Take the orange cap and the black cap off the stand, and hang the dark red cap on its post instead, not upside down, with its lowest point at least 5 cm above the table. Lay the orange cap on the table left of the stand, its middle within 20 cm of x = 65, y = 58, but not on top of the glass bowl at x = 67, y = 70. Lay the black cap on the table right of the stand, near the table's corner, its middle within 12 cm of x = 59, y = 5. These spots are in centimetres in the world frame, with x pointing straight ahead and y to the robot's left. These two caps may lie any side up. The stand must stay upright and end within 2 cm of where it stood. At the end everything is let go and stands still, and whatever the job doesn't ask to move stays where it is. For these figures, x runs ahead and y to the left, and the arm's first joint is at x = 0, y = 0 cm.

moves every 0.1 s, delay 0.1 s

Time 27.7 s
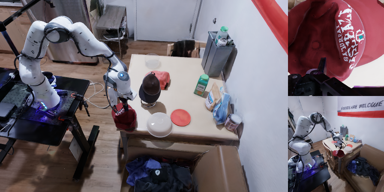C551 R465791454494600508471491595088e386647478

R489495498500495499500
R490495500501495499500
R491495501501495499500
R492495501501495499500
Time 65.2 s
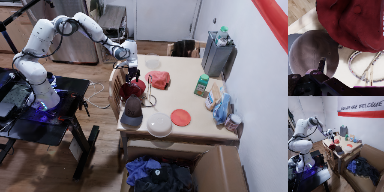C551 R481787505504594466560525576088e381659506

R497502525520501500500
R497501522518500500500
R497500522517500500500
R497501524517500500500
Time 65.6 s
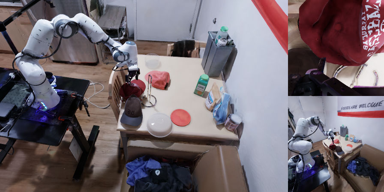C551 R479789513502599488561508579088e384656499

R498499517513500500500
R499499514511500500500
R500498513510500500500
R500499514510501500500
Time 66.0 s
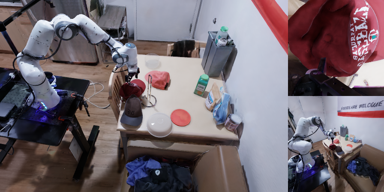C551 R479790517501600499561500580088e385655495

R500499514510501499500
R500499513510501499500
R500499513510500499500
R500497509508500499500
